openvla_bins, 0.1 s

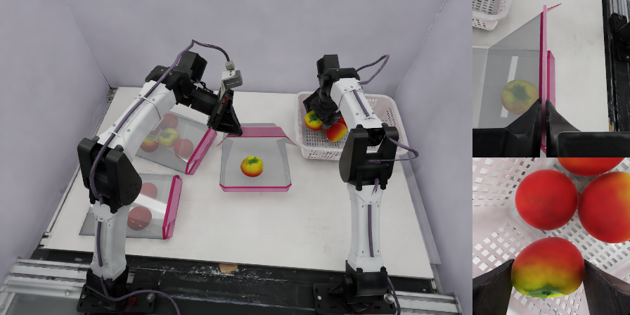R 280 -135 988, 23 18 95, 59 75 -29, 69. L 8 -75 779, 91 36 23, -2 58 -81, 3. Camera 838, -3 -57 -82

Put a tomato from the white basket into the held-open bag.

127 127 119 129 128 122 99 128 128 128 128 128 128 0
